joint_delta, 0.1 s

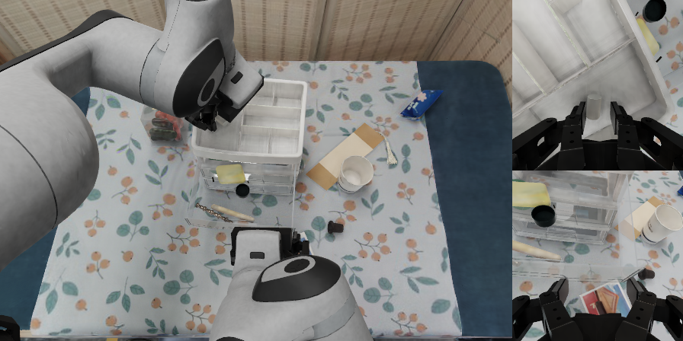R joints -1 -10 34 -158 -82 156 67, 384 -49 139, 60 -18 -78, -8 -98 16, 67. L joints 1 21 -21 -104 12 125 58, 614 64 209, 3 3 -100, -79 61 -1, 29. Camera 223 -18 858, 39 1 -92, -1 -100 -1

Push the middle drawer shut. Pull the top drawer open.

R504488504491516502493486 L504523495492488516514500
